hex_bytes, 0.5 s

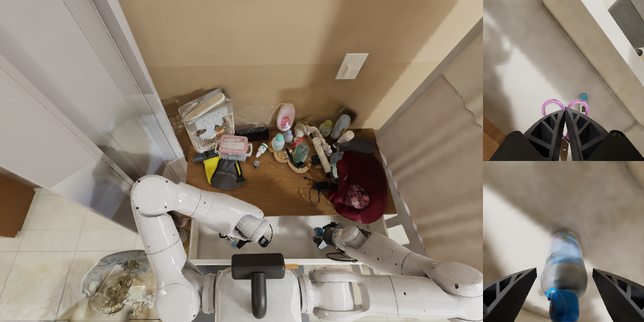R 335 1148 173, -23 94 26, -74 0 -67, 62. L 14 1025 142, 1 100 -1, -64 0 -77, 9. Camera 1031, -2 90 43, 100 2 0

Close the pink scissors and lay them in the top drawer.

7FA8027FD8008008004EC7FB80984D8077EC7DDFFF
